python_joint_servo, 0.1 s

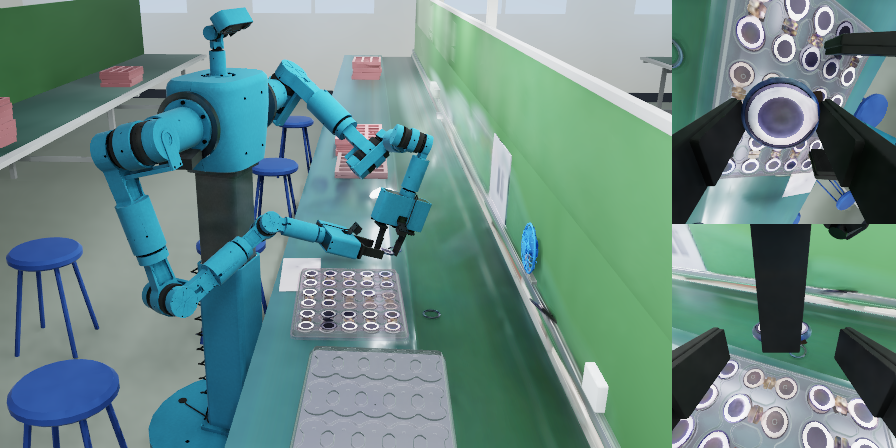R joints 105 -94 27 103 -24 -53 -144, 437 5 189, 75 56 -35, 60 -80 1, 72. L joints -145 -104 149 -63 -60 100 -13, 468 29 185, -28 -20 -94, -75 -57 34, 49. Camera 938 -1680 900, -32 88 -34, 94 34 0
right.servo_j([1.839, -1.642, 0.469, 1.795, -0.422, -0.920, -2.517])
right.gripper.move(0.072)
left.servo_j([-2.528, -1.821, 2.598, -1.102, -1.052, 1.745, -0.225])
left.gripper.move(0.049)

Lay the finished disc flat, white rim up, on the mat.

right.servo_j([1.895, -1.689, 0.486, 1.667, -0.417, -0.859, -2.487])
left.gripper.move(0.045)
